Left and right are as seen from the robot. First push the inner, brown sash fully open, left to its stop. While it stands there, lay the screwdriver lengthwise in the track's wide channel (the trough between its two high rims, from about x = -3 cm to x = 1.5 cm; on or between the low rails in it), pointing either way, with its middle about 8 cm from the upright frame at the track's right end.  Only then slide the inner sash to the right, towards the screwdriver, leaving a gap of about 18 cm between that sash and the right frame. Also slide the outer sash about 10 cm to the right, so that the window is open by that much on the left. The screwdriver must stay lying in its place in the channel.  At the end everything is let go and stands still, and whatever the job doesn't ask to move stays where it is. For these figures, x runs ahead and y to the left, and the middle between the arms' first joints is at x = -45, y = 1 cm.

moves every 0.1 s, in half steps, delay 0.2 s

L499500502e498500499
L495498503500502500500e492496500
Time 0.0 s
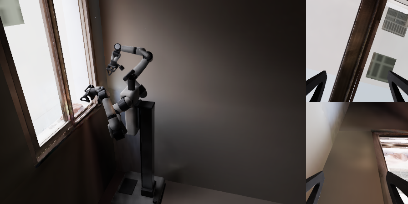C527 R402672731471595512474504404089e490627718 L369673611411539525486530406089e443716551

L489496507500504500500e484492497
L485492514500506500500e476488497
L483488522501510498500e468482494
L479486527501512498500e462476495
L476484530501512498500e458474495
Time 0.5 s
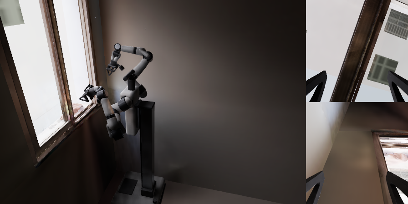C527 R402672731471595512474504404089e490627718 L367672614414540530483532407089e439715551

L477482535498514499500e455468497
L475478540498516499500e451462495
L476480545497516497500e451456497
L479480548495516496500e451450497
L480478550493516496500e454444500
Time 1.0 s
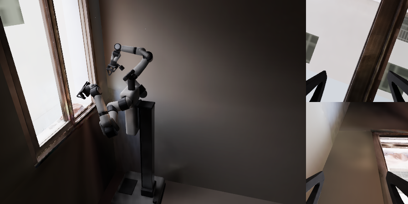C527 R402672731471595512474504404089e490627718 L360670624422545543471534411089e427706550

L483478549493514496500e456438501
L485478550490512497500e461436503
L487482548489512496500e467432505
L492486548489512496500e474428504
L495488542487510496500e481428507
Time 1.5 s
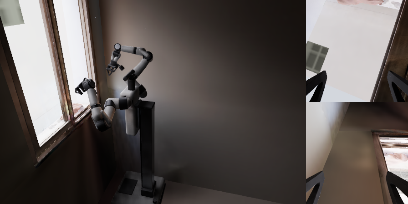C527 R402672731471595512474504404089e490627718 L356667636432554549462531413089e418692550

L495492536487506496500e487426509
L496490532487504496500e495426509
L498494527485502495500e501426509
L500496519484500497500e508428509
L504494514488500498500e516432509
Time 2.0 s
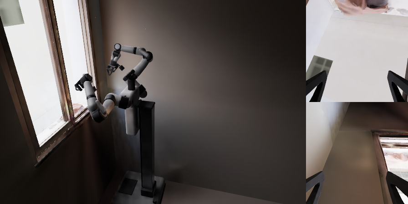C527 R402672731471595512474504404089e490627718 L355668645440565546459525412089e415675552

L504500507489498496500e520438508
L502504501487496496500e524442510
L503500497488494498500e527444508
L506496494490494499500e531450507
L505500491492494500500e534456506
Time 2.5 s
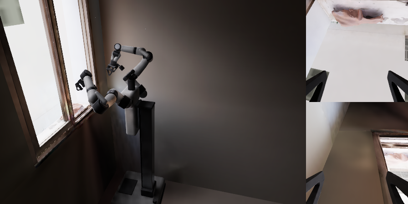C527 R402672731471595512474504404089e490627718 L356670646444573539462519409089e419662554

L504502487492492500500e534462506
L504500487494492500500e532468506
L504500487494494500500e528474504
L502500486496494501500e526478504
L504492489e522484503
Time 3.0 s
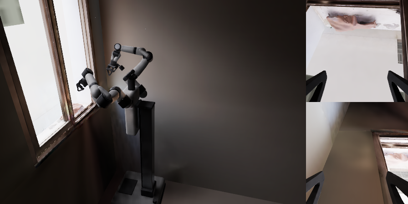C527 R402672731471595512474504404089e490627718 L358673644445577532467515407089e425654555

L501494490498496501500e516488501
L500500494e506496500
L499498498e502498501
L494488494498498506500
L494492494
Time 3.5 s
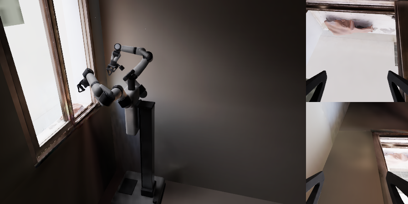C527 R402672731471595512474504404089e490627718 L359673643446578531468515406089e428652556

L494498494
L495498496
L497498497
hold
hold
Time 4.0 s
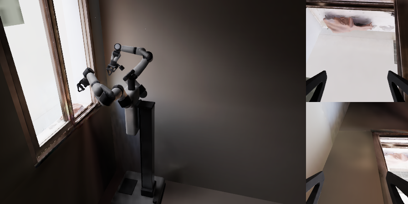C527 R402672731471595512474504404089e490627718 L358672643444577530469514406089e427652556

hold
L482524503498498501500
L466548508493496504500
L460568515491496501500
L482548518
L481542515498500499500
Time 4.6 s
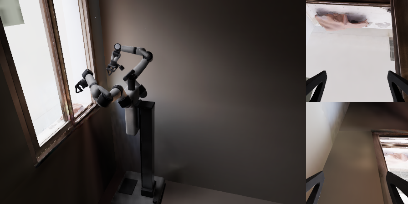C527 R402672731471595512474504404089e490627718 L351680643441577524472508405089e421657556

L469548513493496504500
L463566518491496501500
L482546518e470526510
L482528497500500500500e499500502
L468516475498498506500
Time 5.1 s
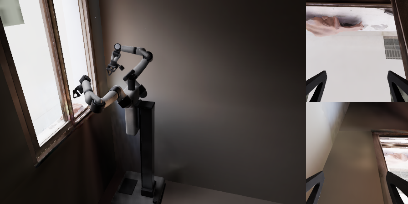C527 R402672731471595512474504404089e490627718 L345692646440578518474502404089e412665557

L472514462
L487516460
L490502459
L483502447
L480504444496494501500
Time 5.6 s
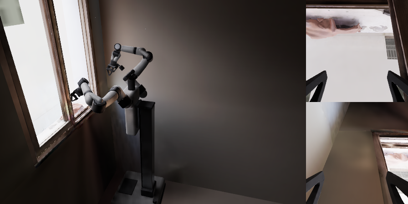C527 R402672731471595512474504404089e490627718 L342693640439576521471504404088e415663556

L477504445496492501500
L479502454496492501500
L479502458498494501500
L481502461
L481502461498494501500
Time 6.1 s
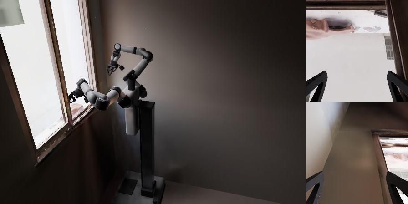C527 R402672731471595512474504404089e490627718 L340694633439577520471503404088e421659555

L479504460496492501500
L480502469493490502500
L480502475495490503500
L481502481495490503500
L483500486495490503500
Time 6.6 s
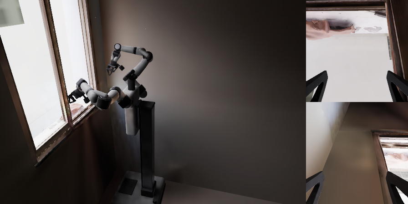C527 R402672731471595512474504404089e490627718 L340694633440577522470503405087e422657555

L483500486497492503500e498498506
L485500489499494502500e505494506
L486496490501494502500
L485498489
L486498490
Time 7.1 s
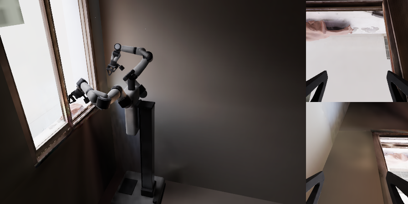C527 R402672731471595512474504404089e490627718 L340694633439577519472501404087e422658555

L486498490
L485498489
L486498490
L485498489
L486498490
L486498490
L486498490
L485498489
L493508510500482494491
L501520530498468487491
L509528547500466481486
L515530555501470482491
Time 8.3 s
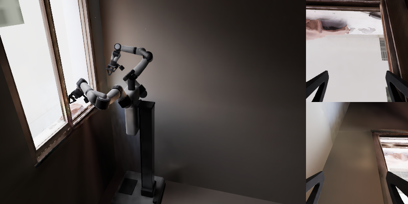C527 R402672731471595512474504404089e490627718 L339697634441581506488499401076e416661558

L498524539504468487490
L490528526504468487494e463508531
L479532514504466489493e472500531
L470522508502464494500
L467520506504464495494
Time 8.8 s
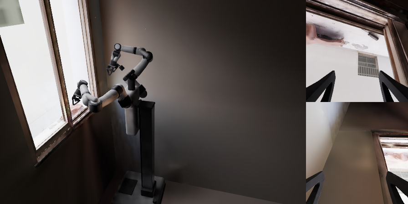C527 R402672731471595512474504404089e490627718 L337706640453588491519501402062e403668564

L471534506503466490495
L471538506503466490493e472498535
L469538505503464490500e478490539
L467524506504464495494
L464514510505466497500
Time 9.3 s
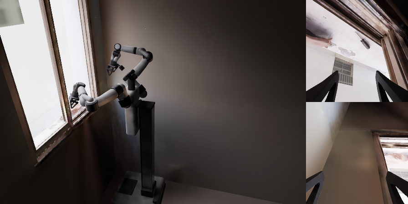C527 R402672731471595512474504404089e490627718 L329715639465591478551499414051e396670573

L471532506503466490494
L472542502501464490500e478488550
L471536498500464492495
L470524501501466496500
L473532494497464497495e483486555
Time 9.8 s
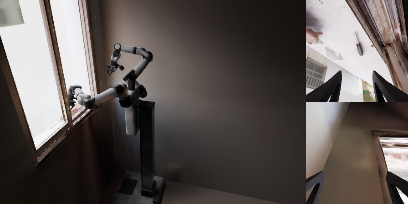C527 R402672731471595512474504404089e490627718 L320723638479593469576496435043e390670584

L477542487494464494500e484486560
L477532487492470498495
L479522487493476502500
L488524486492480500500
L494516492494488498500e499488531
